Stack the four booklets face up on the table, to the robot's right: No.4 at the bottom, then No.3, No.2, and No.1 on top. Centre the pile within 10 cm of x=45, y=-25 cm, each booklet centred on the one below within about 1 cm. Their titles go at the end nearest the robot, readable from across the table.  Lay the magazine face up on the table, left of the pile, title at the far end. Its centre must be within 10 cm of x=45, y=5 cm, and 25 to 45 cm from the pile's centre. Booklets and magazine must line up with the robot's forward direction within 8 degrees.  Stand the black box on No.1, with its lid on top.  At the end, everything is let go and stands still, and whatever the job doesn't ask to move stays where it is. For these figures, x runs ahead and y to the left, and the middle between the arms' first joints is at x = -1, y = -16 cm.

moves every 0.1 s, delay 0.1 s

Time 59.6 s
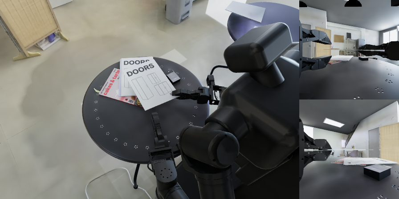C555 R527723415400499507499600501002e662686375 L502722387481500598501600500041e542682253

L495498525
L496499520e488510511
L496500517e487507508
L498500511
L498500509
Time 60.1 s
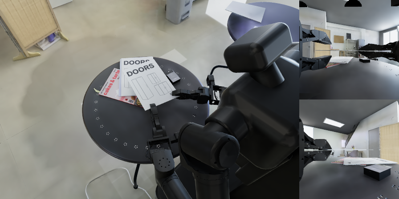C555 R527723415400499507499600501002e662686375 L500722397481500598500600500041e539687259

L497501508
L498500508
L498500508
L498500508e491503503
L497500508e490502503
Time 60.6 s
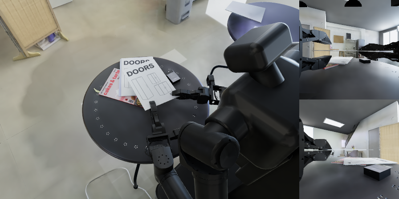C555 R527723415400499507499600501002e662686375 L499722400480500598500600501041e537689262

L499501506
L499501503500500500460
L499501501500500500460
L499500501500500500469
L500500501500500500488
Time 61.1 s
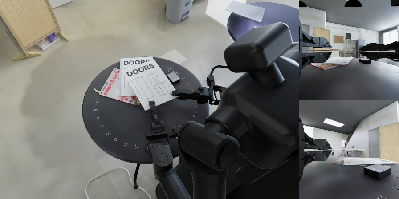C555 R527723415400499507499600501002e662686375 L499722402481500598500600500002e535690263

hold
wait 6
R500501499500500499529
R500501499500500499529
R500500500500500500523
R500498500500500501509
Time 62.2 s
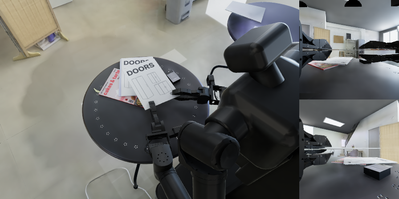C555 R527723415400500507500600500027e662686375 L499722402481499598500600501002e535690263

hold
hold
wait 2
R515500500
R530499499
R538502500501500499500
